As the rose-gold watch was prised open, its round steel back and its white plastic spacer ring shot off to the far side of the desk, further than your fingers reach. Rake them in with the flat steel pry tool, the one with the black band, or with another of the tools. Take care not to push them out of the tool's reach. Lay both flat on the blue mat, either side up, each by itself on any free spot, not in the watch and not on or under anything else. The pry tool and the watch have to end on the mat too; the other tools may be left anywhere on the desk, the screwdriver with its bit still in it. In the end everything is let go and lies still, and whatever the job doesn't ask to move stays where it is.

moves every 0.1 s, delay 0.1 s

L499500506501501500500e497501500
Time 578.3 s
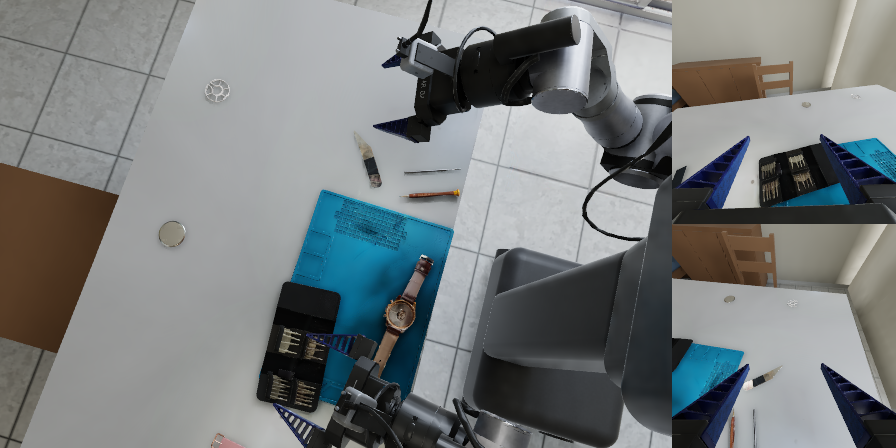C577 R515705354421559513514497599104e619699331 L482702248413526541543502590103e602697195

L498501523503504500500e490502501
L498502546506508500500e480504501
L501503568508512500500e471504502
L508505584508516500500e463504504
L517507595507519499500e458502505
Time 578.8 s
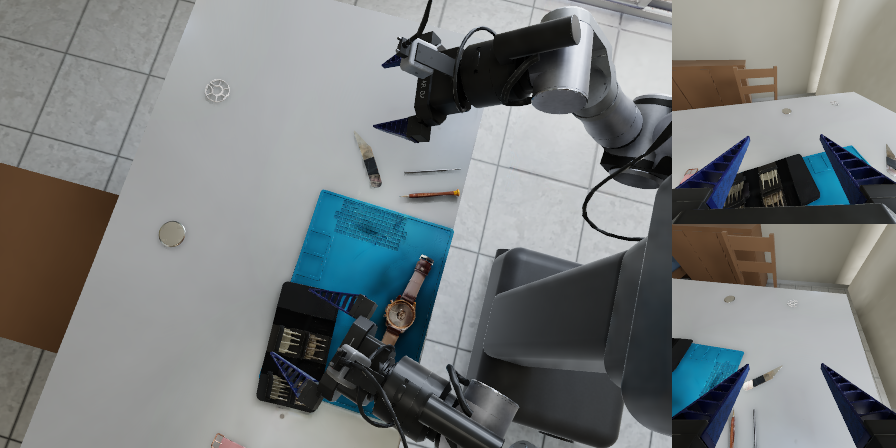C577 R515705354421559513514497599104e619699331 L483703274421520557557492582103e592698196

L527512597505521499500e453499507
L536517594502523500500e452496508
L543526584498523501500e451492509
L545533569495522502500e453489509
L543540552493521502500e456486508
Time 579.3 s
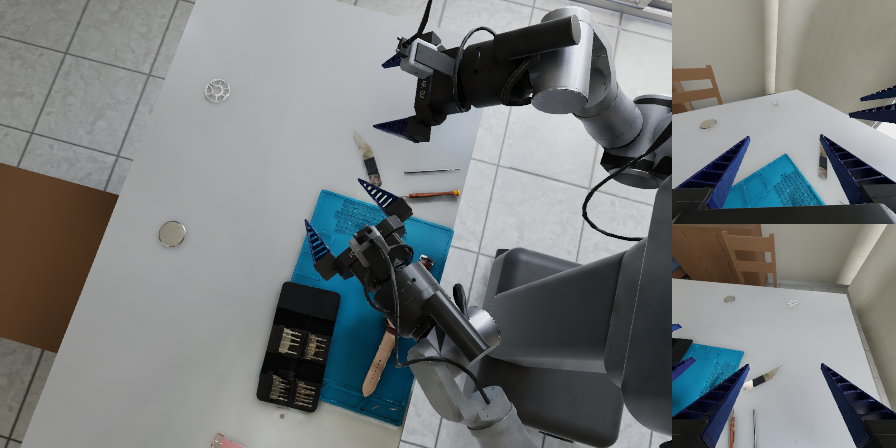C577 R515705354421559513514497599104e619699331 L503712319449519584584490553103e569696200

L536543535491519502500e460485508
L528543520490516503500e466485507
L519537509491512503500e473486506
L511530502492509503500e480489504
L505518499495505502500e488493502
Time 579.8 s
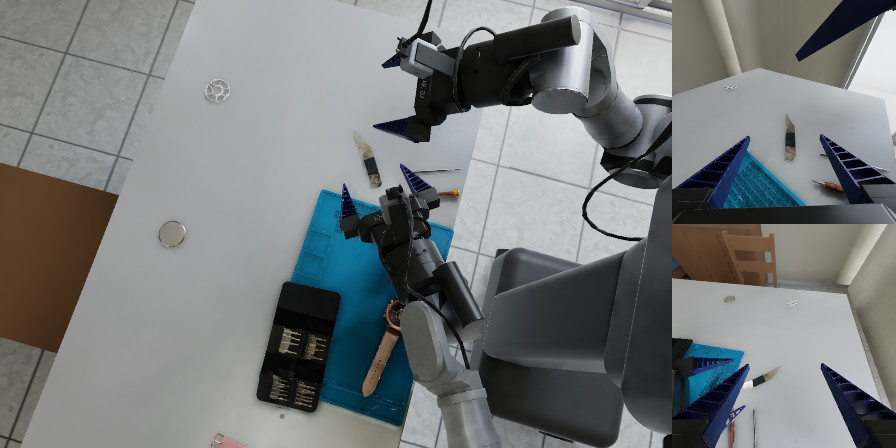C577 R515705354421559513514497599104e619699331 L516732329471530591595500530103e554689203

L501508499e495497501
hold
hold
hold
hold
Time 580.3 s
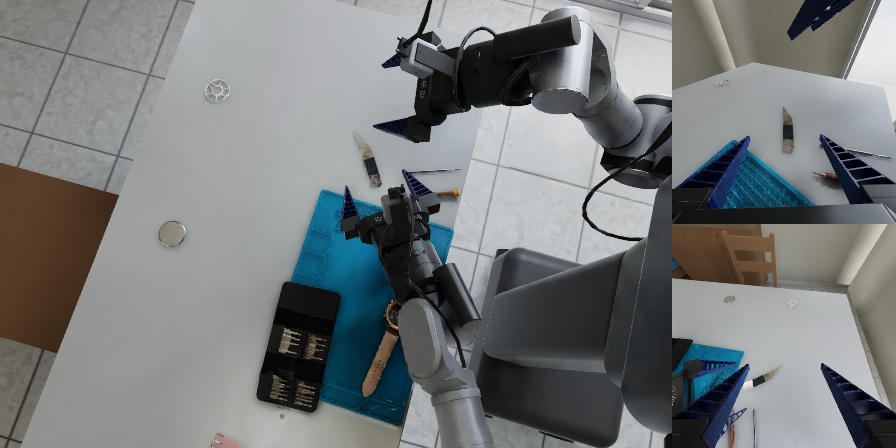C577 R515705354421559513514497599104e619699331 L517734329472531591596501529103e552688204

L500504501500500500460
L501508502500500500460
L501512503500500499460
L501515503500500499465
L500515502500500500478
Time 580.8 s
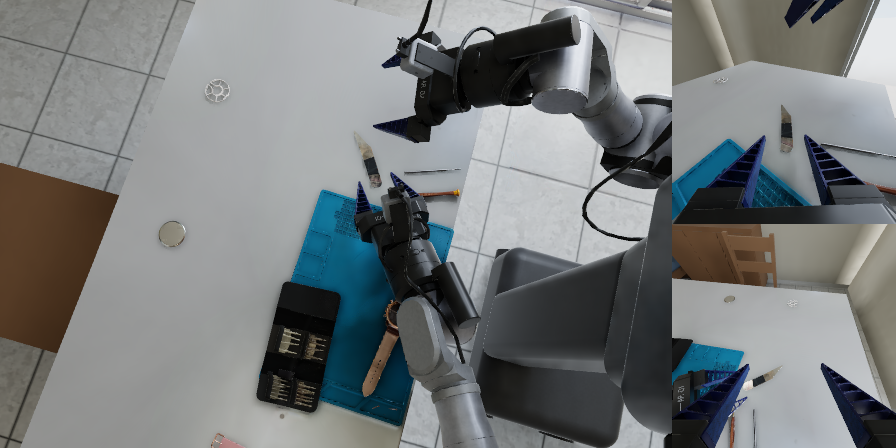C577 R515705354421559513514497599104e619699331 L517738330473531591596500529044e553689206

L500514501500500500491
L499510500
L499508500
L500505499
L500504499
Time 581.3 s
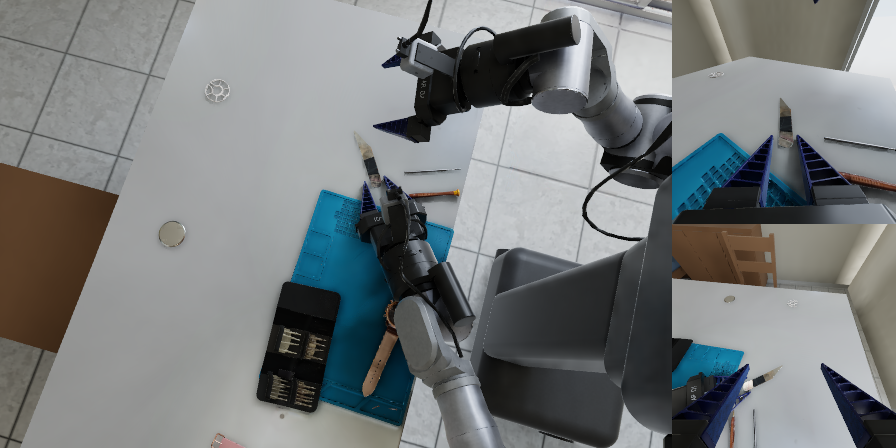C577 R515705354421559513514497599104e619699331 L517742331473531591596500528036e555691209

L500503499
L500503499
L500503499
L500503499
L500503498
L500502498
L500502499
L500502499
L500502499
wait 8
L500501499
L500501499499500500476
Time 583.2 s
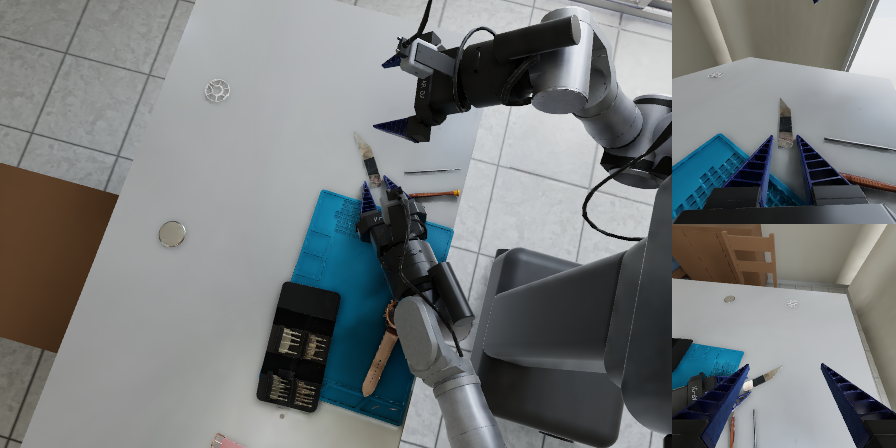C577 R515705354421559513514497599104e619699331 L517742331473531591596500528036e556691209

L500501499499500500476
L500501499500500500486
L500501499500500500492
L500501499500500500492
L499501500500500500492
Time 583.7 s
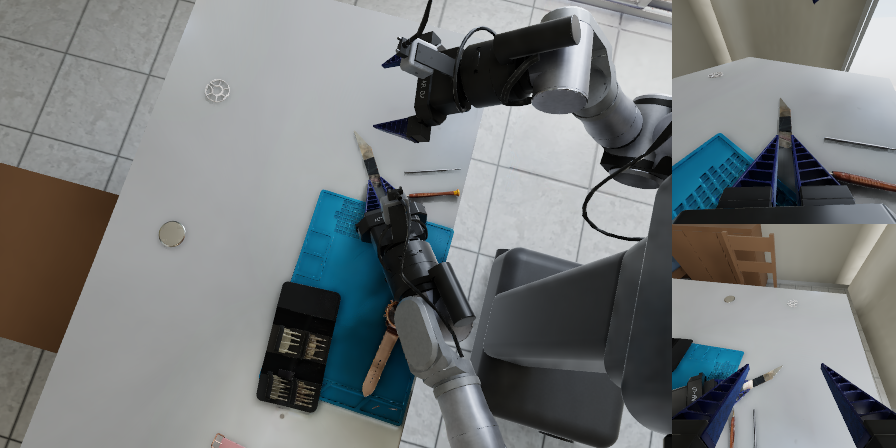C577 R515705354421559513514497599104e619699331 L517742331473531591596500528020e555691208

L499498500
L499495499
L499491499
L500486501
L500487503
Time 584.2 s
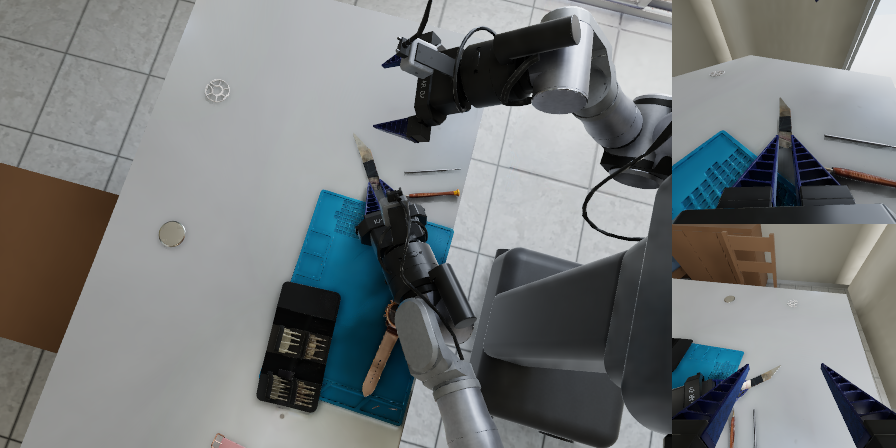C577 R515705354421559513514497599104e619699331 L517741329472533590596500529020e555691207

L501490505
L500493504
L500493504
L500494504
L500494504
L500495503
L500496502
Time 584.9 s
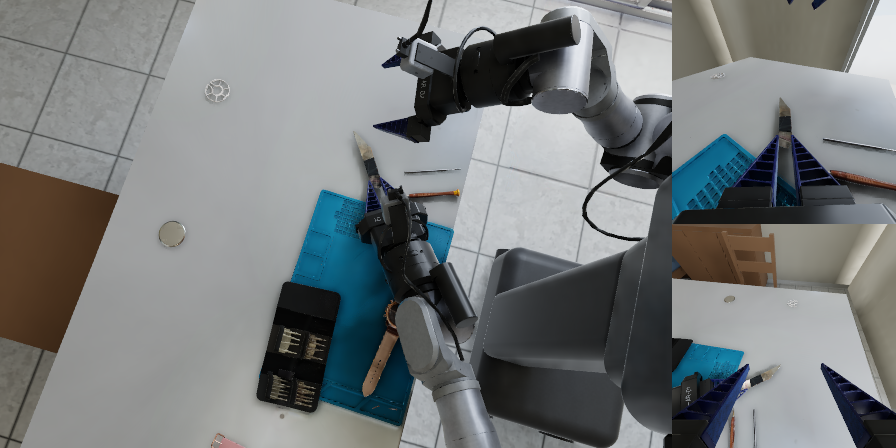C577 R515705354421559513514497599104e619699331 L517740330473532591596500528020e554690207

L500497501
hold
hold
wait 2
L496495498499498499506
L491490496499497499500
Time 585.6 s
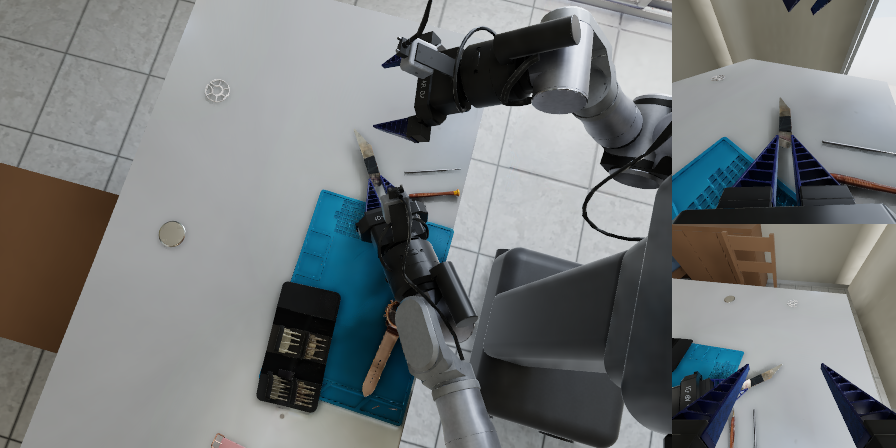C577 R515705354421559513514497599104e619699331 L516738330472532591595499530020e552689206

L482483493498495499500
L475480490497493498500
L463480486496490498500
L454484482495487497500
L445491477494485496500
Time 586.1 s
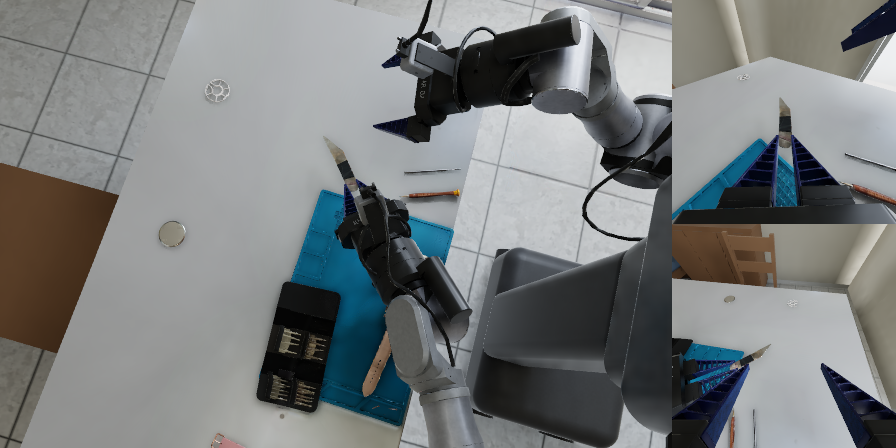C577 R515705354421559513514497599104e619699331 L500730323460539583589497545020e545683204

L441496476494484495500
L437500474493483495500
L437500474493483496500
L437500473493483496500
L438501473493482495500
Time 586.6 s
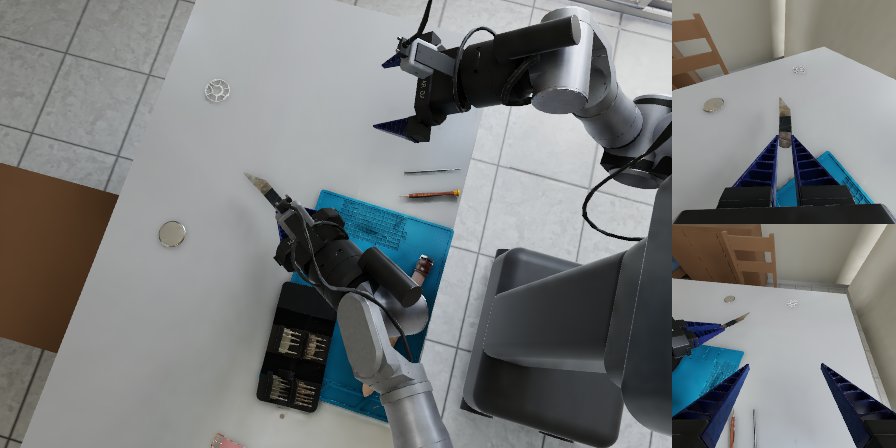C577 R515705354421559513514497599104e619699331 L470729311442552563572496570020e536674209

L441500475493483496500
L445500477493485496500
L455500479494487497500
L462500482495489498500
L474502487497493498500
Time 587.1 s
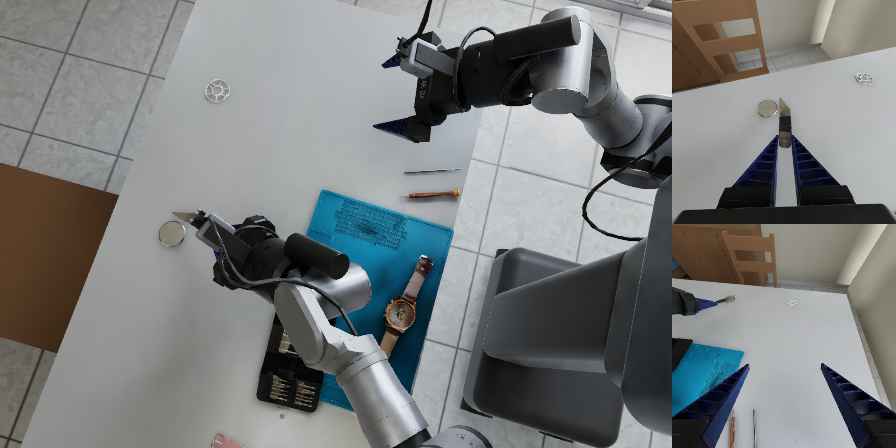C577 R515705354421559513514497599104e619699331 L445730301433562541552499586020e530666221

L480500490498495499500
L490501493498497500500
L497500497
L500501498
hold
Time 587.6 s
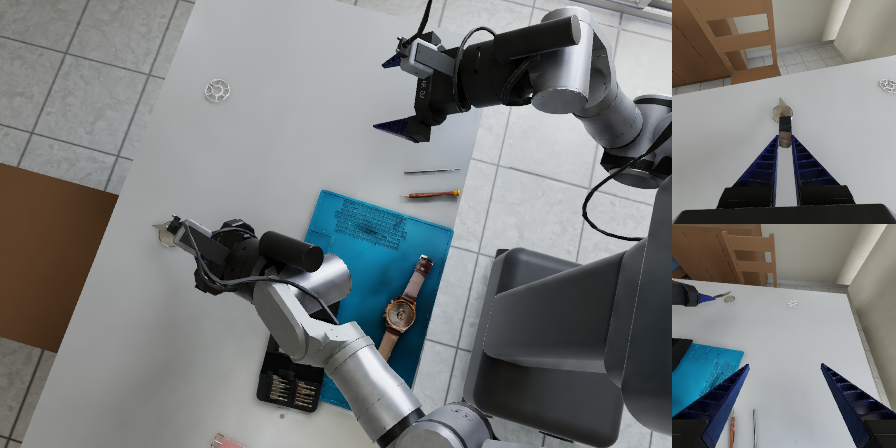C577 R515705354421559513514497599104e619699331 L440729299432563537548500588020e530663228

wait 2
L499506501500500500490
L498511503
L499512501
L499510499
L507506494498500498490
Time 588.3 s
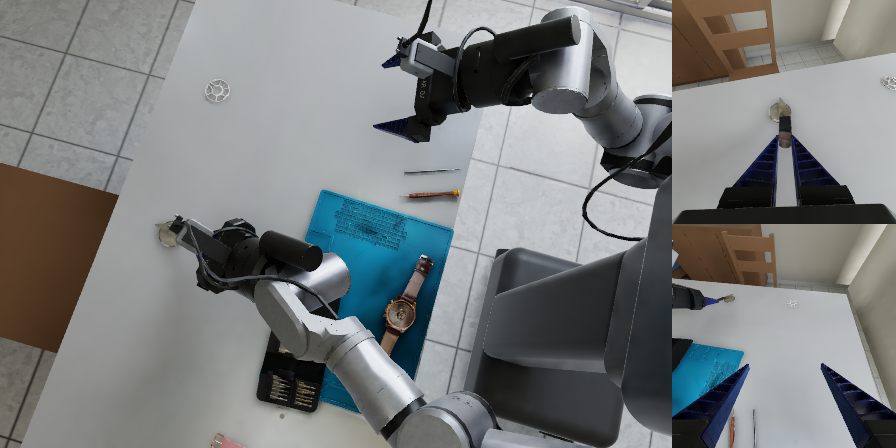C577 R515705354421559513514497599104e619699331 L439734299432563537548500588020e531664228

L515503491497500495490
L522502487497501494490
L528502487497501493490
L532502484496500491490
L534501485495500491490
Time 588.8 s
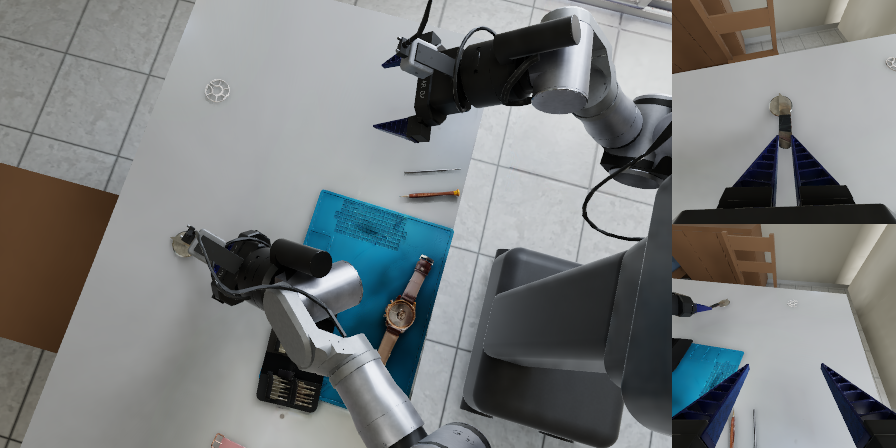C577 R515705354421559513514497599104e619699331 L451734293440573532548500588019e529664219

L533500485496501492490
L532500486496501492490
L527501486496500493490
L523500489497500494490
L513497493499500496490
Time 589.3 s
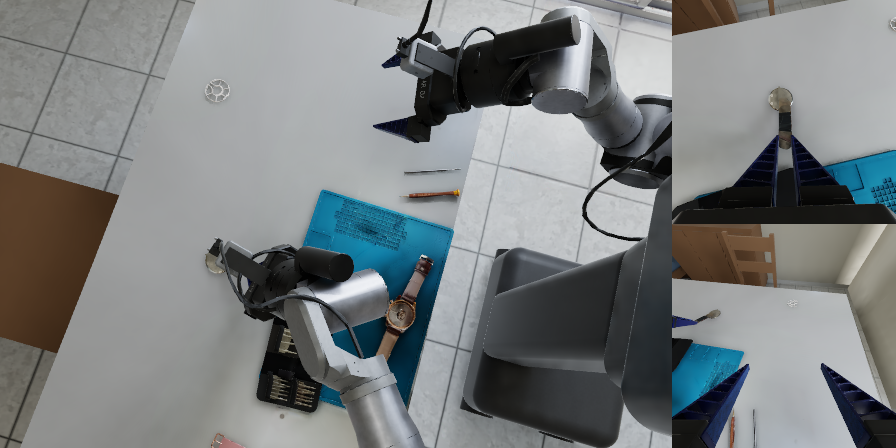C577 R515705354421559513514497599104e619699331 L465734285450583527548501588019e528663210

L505493498
L501489499
L501487500
L499491501
L499497501
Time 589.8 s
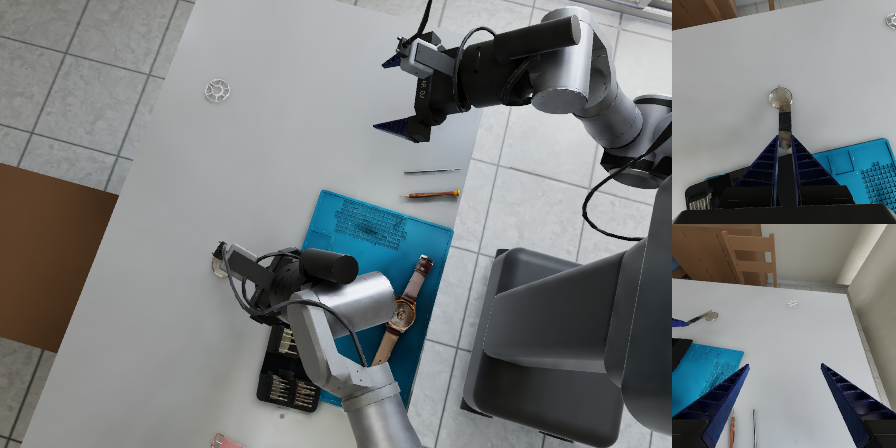C577 R515705354421559513514497599104e619699331 L467730284451583527548500588019e528661208

hold
hold
L501500505500499502506
L502501509501497504500
L507504518502494506500
L510506522503492507500
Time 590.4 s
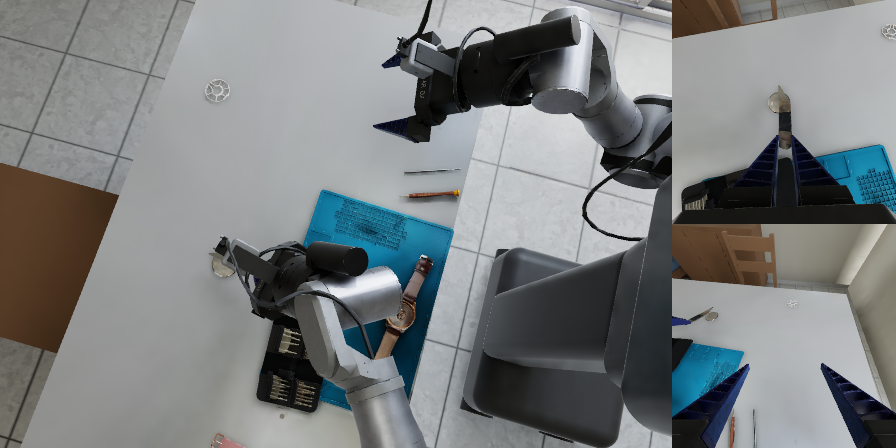C577 R515705354421559513514497599104e619699331 L466730287444579525542501591020e529664212

L514509530503490509500
L513511533504488512500
L514516533504489510500
L511520526502489509500
L507520516501492507500
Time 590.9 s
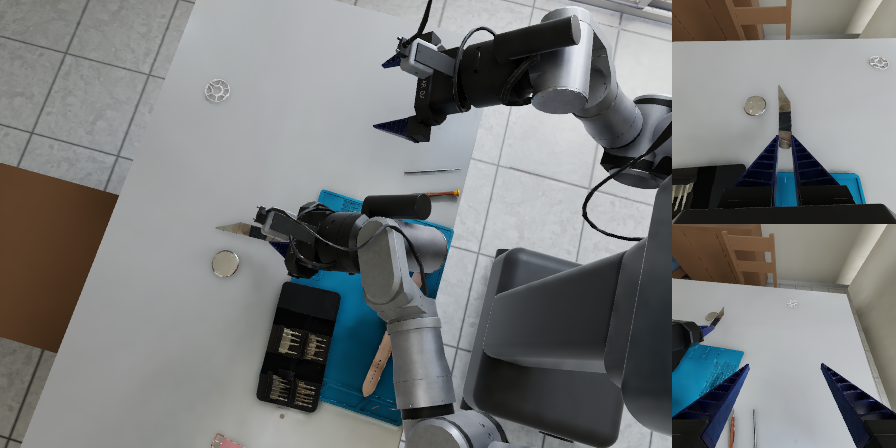C577 R515705354421559513514497599104e619699331 L472735304426565517523500597020e536672227

L506521509500495504500
L501517501500497502500
L502514500
L499508497499500500514e498497502
L501504499499500499512e497496502
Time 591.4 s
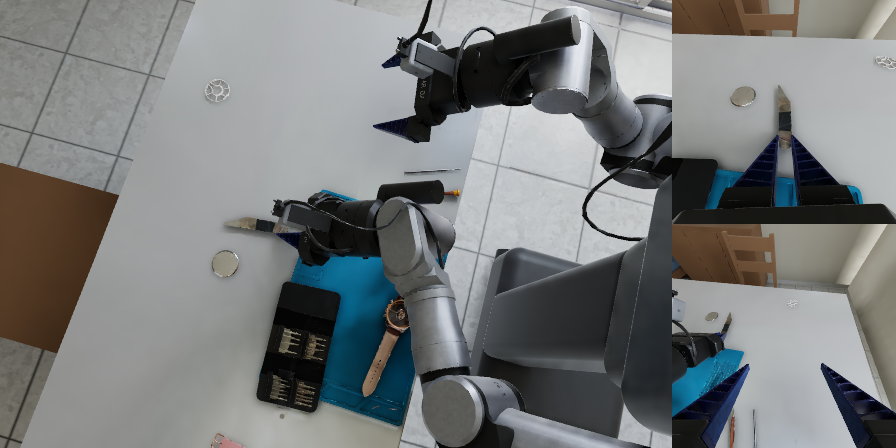C577 R515705354421559513514497599104e619699331 L474742306424563515519500598023e541676236

L498499500500500500508
hold
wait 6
L500495500
L500491500
L497489499500502500500
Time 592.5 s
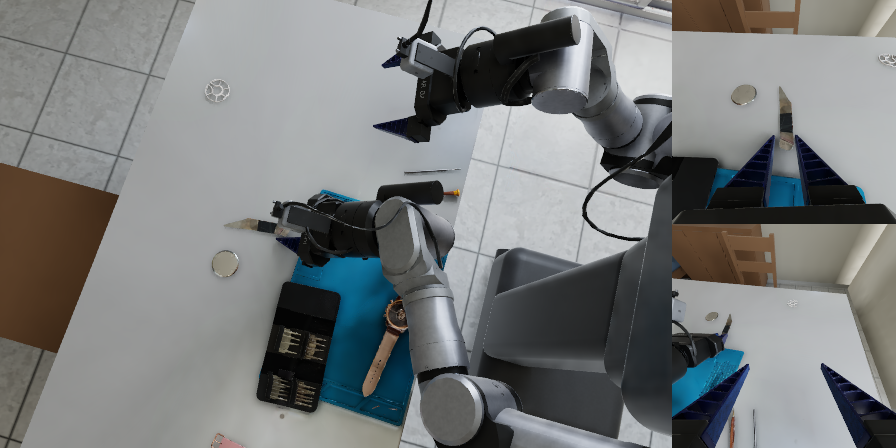C577 R515705354421559513514497599104e619699331 L473741306423563514518500598031e539674234

L493489496500504499500
L485487489499507498505
L479485486499509497505
L471488480499512497516
L468493477499514496514
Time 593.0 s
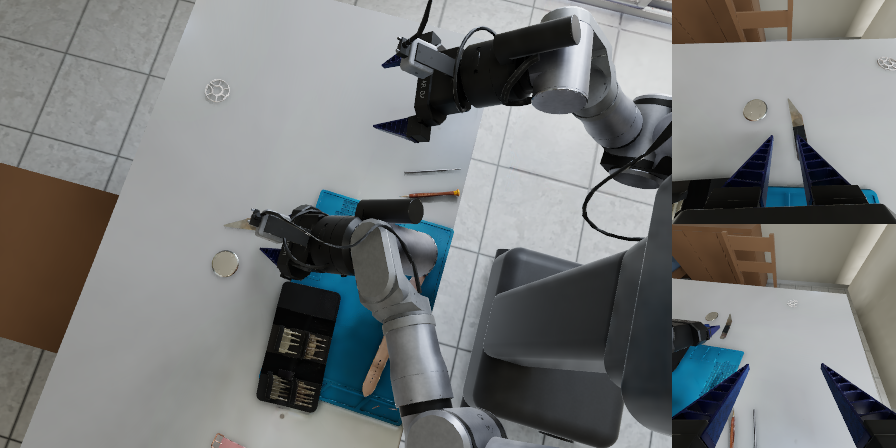C577 R515705354421559513514497599104e619699331 L465736300430567524532501595041e533670224

L469497475499512496517
L473498480499510497511
L481500486499507498510
L486499489499504499505
L494500495
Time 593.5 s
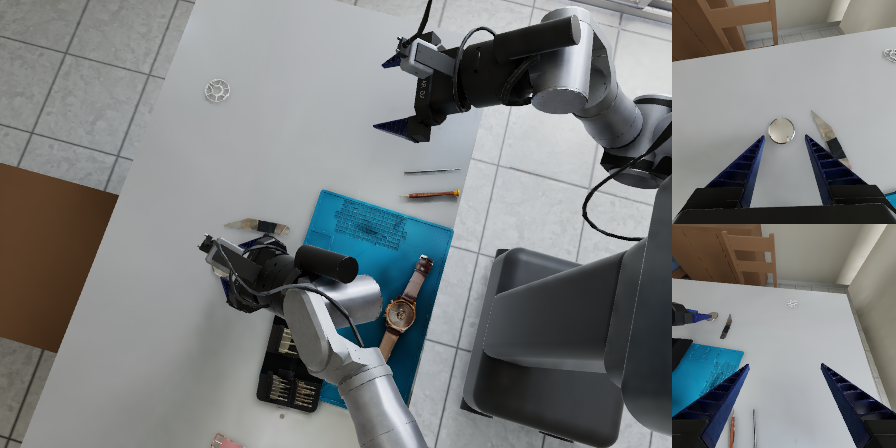C577 R515705354421559513514497599104e619699331 L453735290438571534548500588062e529663214

L497499498
hold
hold
L500504502
L498508503
L497512503
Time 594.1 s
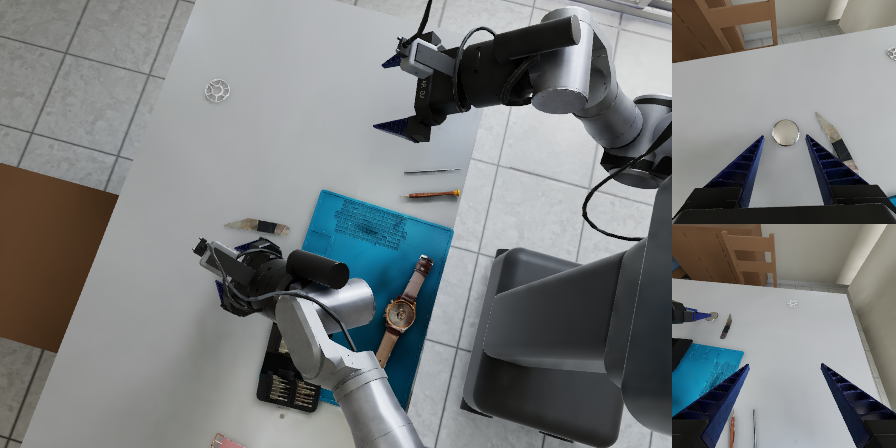C577 R515705354421559513514497599104e619699331 L452737290438571534548500588062e528663215

L496514503
L497513503
L497511502
L498508501
L500506500
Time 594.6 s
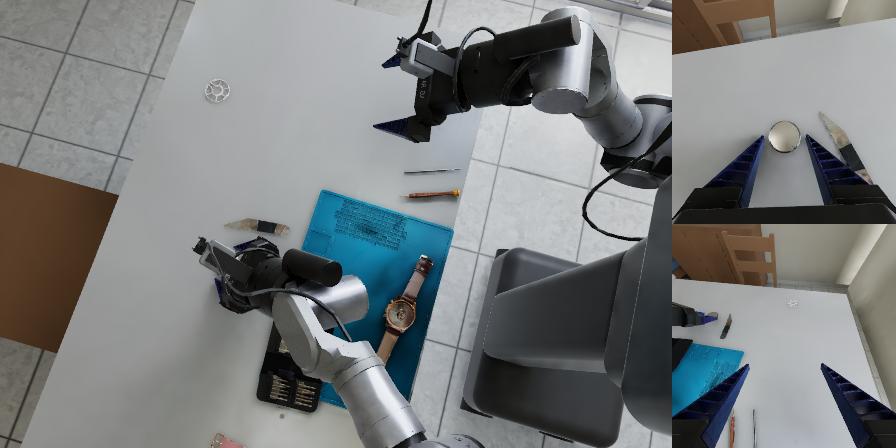C577 R515705354421559513514497599104e619699331 L450742291438571533548500588062e530665220

L500504500
L501504500
L502504500
L502503500
L502503499
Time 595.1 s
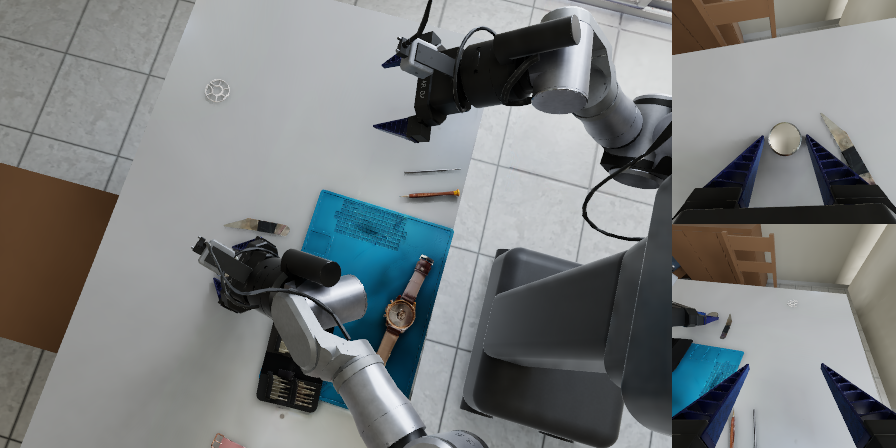C577 R515705354421559513514497599104e619699331 L449742292438571534548500588062e530665221

L502503499
L502503499
L502503499
L502503499
L502503499
L502503499
L502503499
L502503499
L502503499
L502503499
L502503499
L502502500
L502502499500500499478
L502502499500500499478
L502502500500500500487
L502502501500501500493
L502502500500501499493
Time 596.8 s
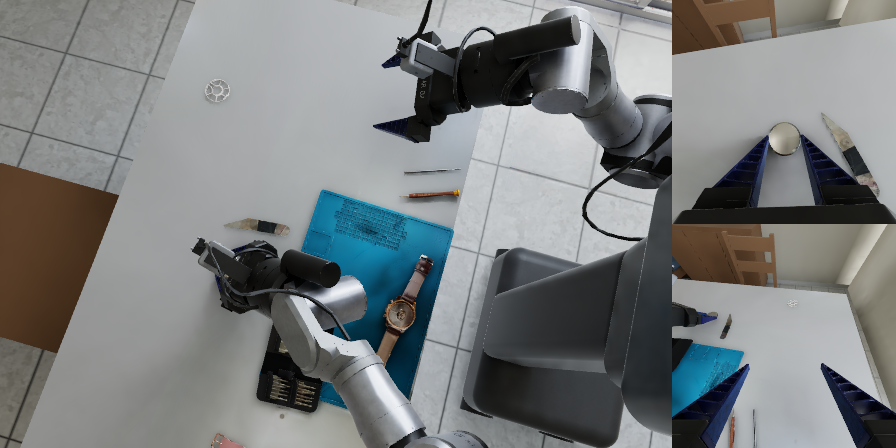C577 R515705354421559513514497599104e619699331 L449742292438571534548500588048e530665220

L502502500500500499493
L502499499
L502496499
L501491500
L499487501
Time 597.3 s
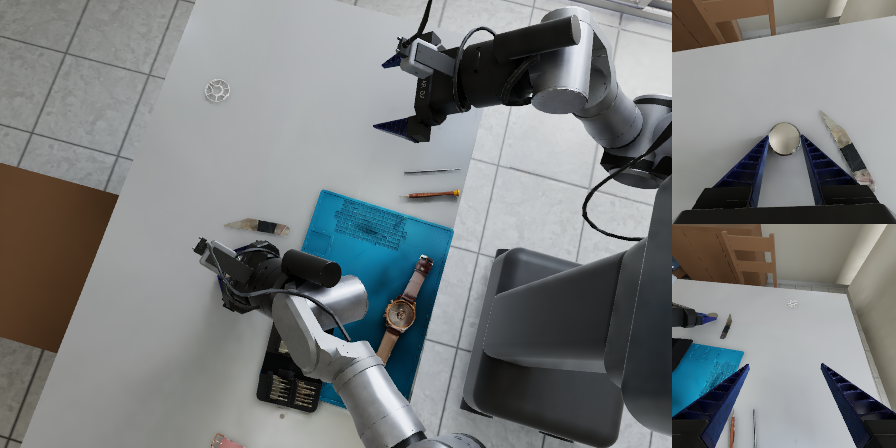C577 R515705354421559513514497599104e619699331 L451742291439572533548500588049e530665219

L498489502
L498493503
L498496502
L498496502
L498496502
L498496502
L498497501
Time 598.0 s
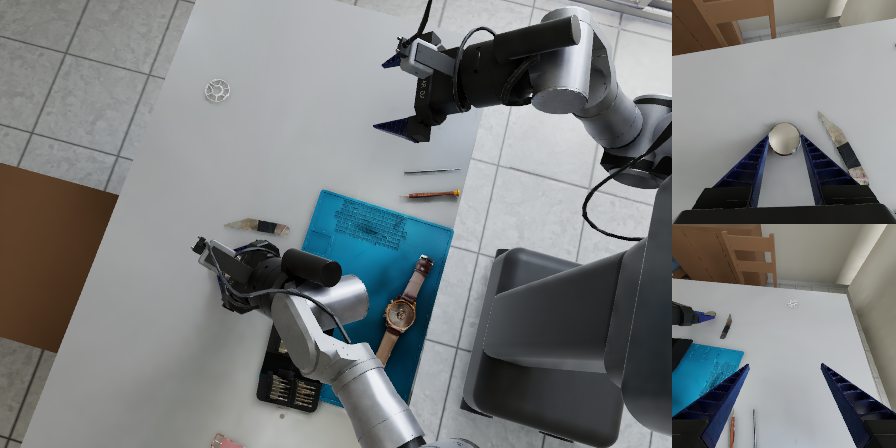C577 R515705354421559513514497599104e619699331 L451740291439572534548500588049e529664218

L499498501
hold
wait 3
L504496497500500500507
L508492495
L518490490
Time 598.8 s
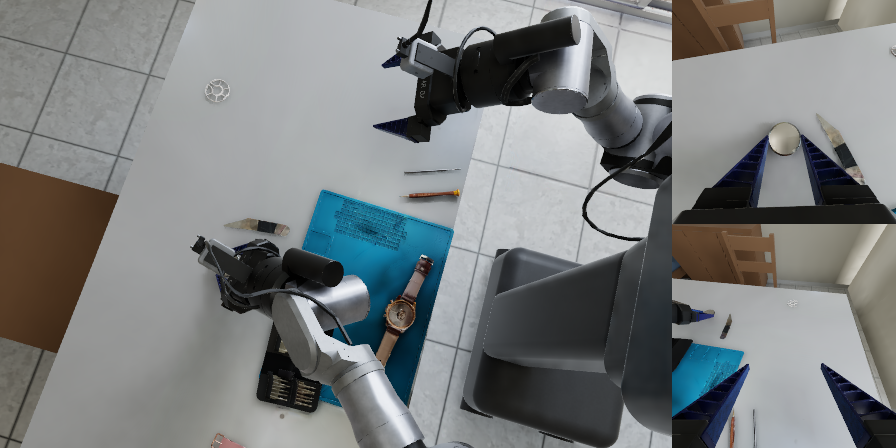C577 R515705354421559513514497599104e619699331 L451737290438571534548500588049e529663214

L525488487500499500500
L535490482
L544492480
L551497475500499499500
L554499474
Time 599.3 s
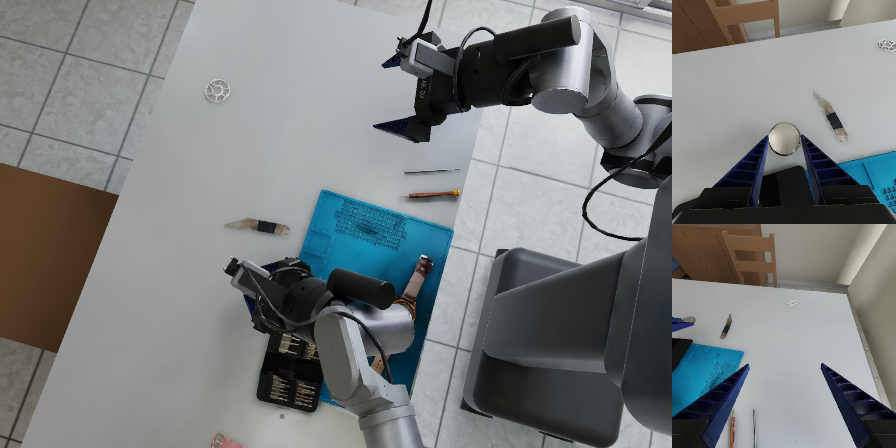C577 R515705354421559513514497599104e619699331 L468732279437571532545500589049e531663197

L557502473500500499500
L556503472500499499500
L554506473
L551507474500499499500
L543512478
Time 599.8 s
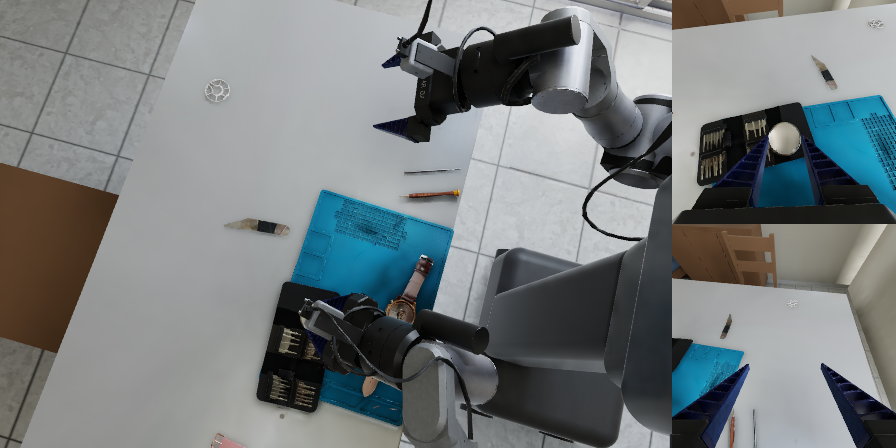C577 R515705354421559513514497599104e619699331 L494732265435570530543500591049e540665182

L538516483
L525517486
L518518490499499498500
L509515495
L504514498
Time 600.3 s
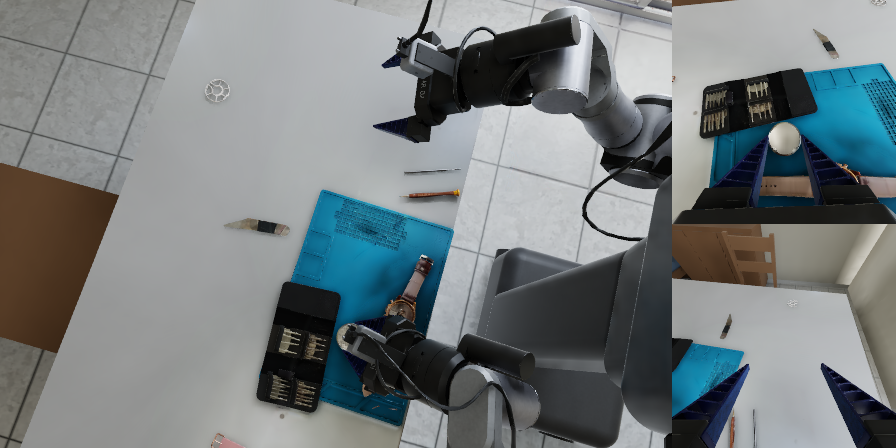C577 R515705354421559513514497599104e619699331 L505739259436571530542500591049e546668176

L501509498
L501505498
L501502499
L501502499
L501502499
L501502499
L501502499
hold
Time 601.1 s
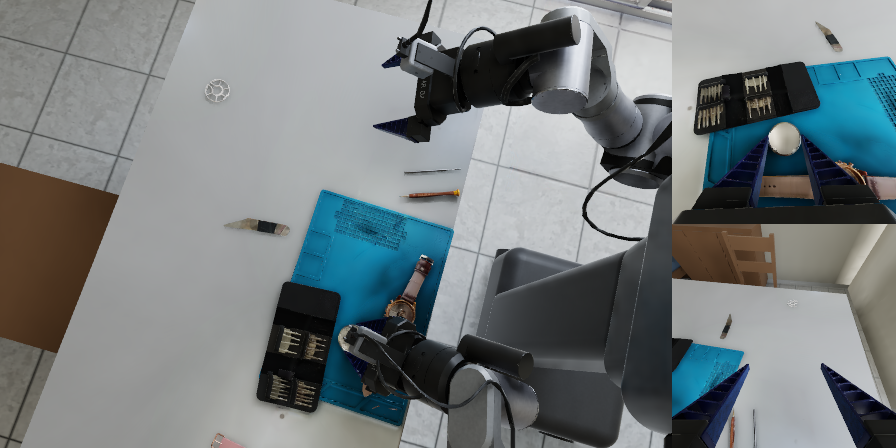C577 R515705354421559513514497599104e619699331 L505741259436571529542500591049e547670176

hold
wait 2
L500499500500500500514
L499498500500500500511
L499493500500500500506
L499489501
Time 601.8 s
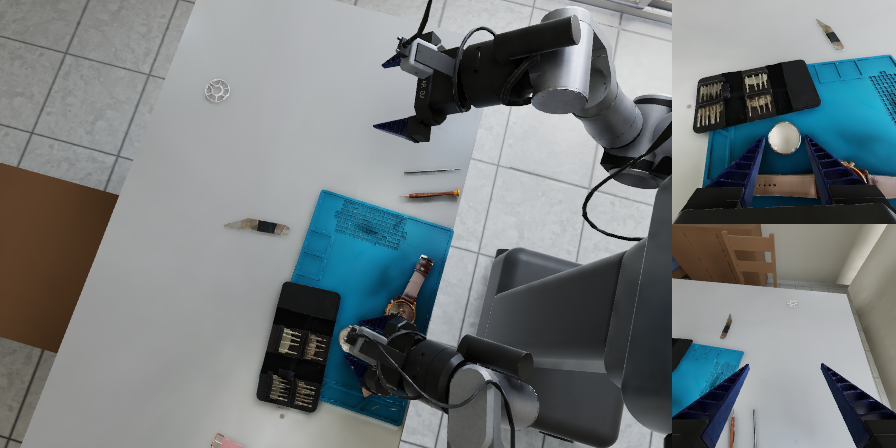C577 R515705354421559513514497599104e619699331 L506741258437572529541500591060e546669176

L498485502
L499483501
L498476495
L498471490
L496473478
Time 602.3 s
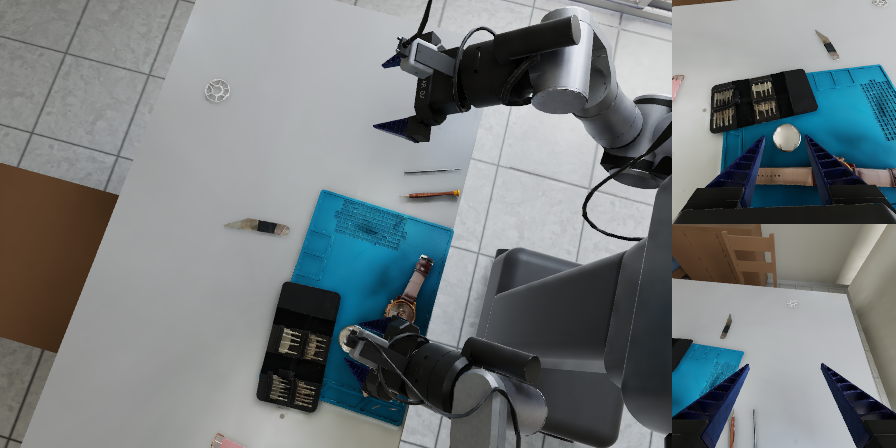C577 R515705354421559513514497599104e619699331 L505732256437572528541500591060e546662172

L496477468
L497485466
L498490471
L500494479
L500496485
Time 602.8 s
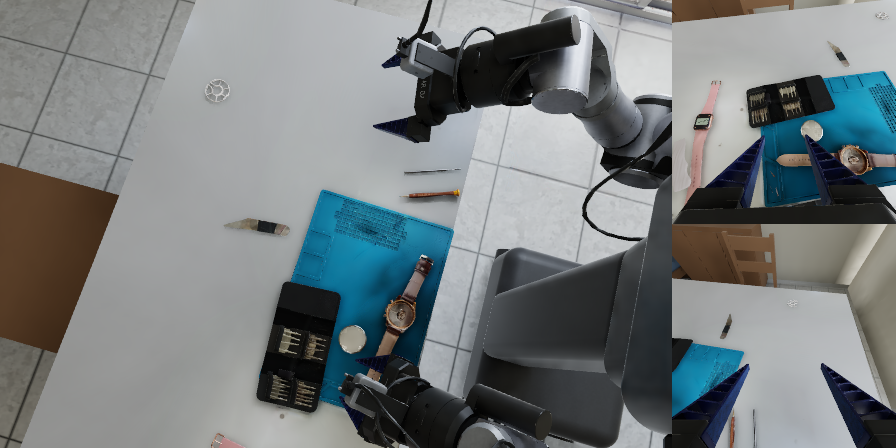C577 R515705354421559513514497599104e619699331 L503725241436572529541500591060e549648161

L500497495
L499498499
L500498501
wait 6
R499501499e499500500
R494504497498502500500e497500500
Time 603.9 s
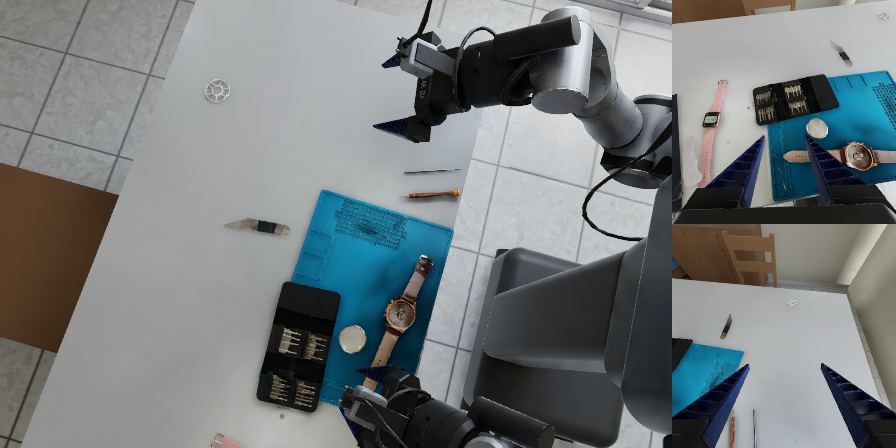C577 R515705354421559514514497599104e618699331 L503724239436572529542500591060e550645159

R488509494497504500500e494500500
R482512490496504500500e491499501
R478516486496505499500e488499501
R474518483496506499500e485498501
R472520478497505500500e485498500
